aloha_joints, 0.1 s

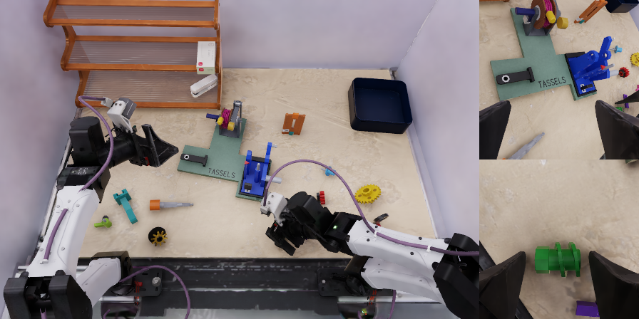R joints 51 59 18 -11 -6 -8, 133 -118 21, 29 54 -79, 88 -48 0, 65. L joints 3 59 43 -14 43 -11, 297 200 218, 67 -64 -36, -45 -74 50, 89. Camera -154 12 966, 48 -1 -88, 0 -100 1
[0.055, 1.025, 0.758, -0.236, 0.746, -0.193, 0.99, 0.893, 1.033, 0.309, -0.190, -0.106, -0.143, 0.72]

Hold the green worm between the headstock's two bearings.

[0.055, 1.025, 0.758, -0.236, 0.746, -0.193, 1.00, 0.896, 1.033, 0.308, -0.186, -0.103, -0.140, 0.72]
